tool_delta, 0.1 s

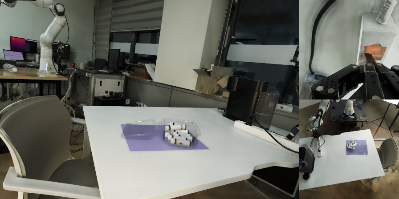R 711 246 760, -17 87 46, -88 7 -46, 0. Camera 302, 3 20 98, 99 -13 0

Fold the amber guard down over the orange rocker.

R485507467501501504540
